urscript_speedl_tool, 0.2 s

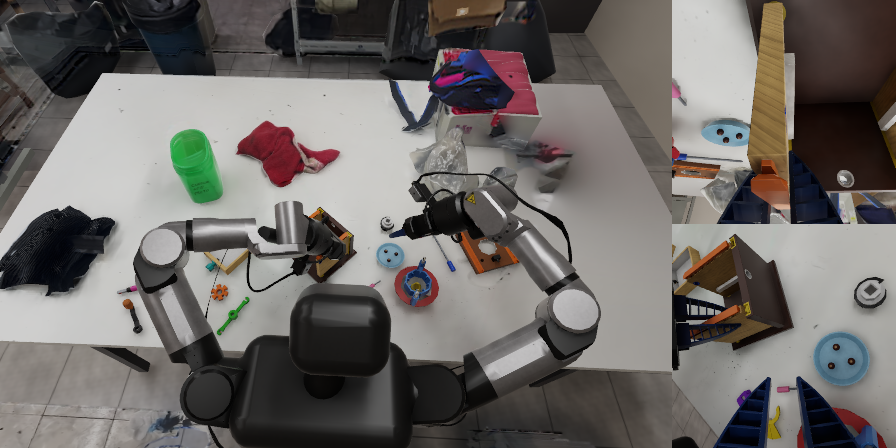R 162 872 538, -59 78 22, 77 46 43, 22. L 5 946 554, 39 85 37, -70 1 72, 12. Camera 1051, 0 83 55, 100 0 0

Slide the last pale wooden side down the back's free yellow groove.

speedl(in_tool([0.000, 0.000, 0.000, 0.00, 0.00, 0.00]), a=5) # right
rq_move(197) # right
speedl(in_tool([0.013, -0.001, 0.016, 0.00, 0.00, 0.00]), a=5) # left
rq_move(255) # left
